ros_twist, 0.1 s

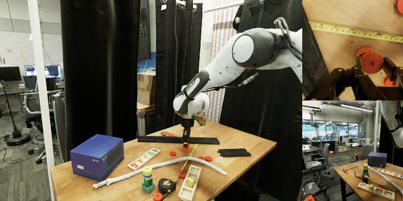R 597 -284 48, -1 1 -100, -42 91 1, 36. Camera 123 463 531, 69 -68 -25, -70 -71 -1

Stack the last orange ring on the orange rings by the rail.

twist: {linear: {x: 0.000, y: 0.000, z: 0.000}, angular: {x: 0.00, y: 0.00, z: 0.00}}
gripper: {position: 0.006}
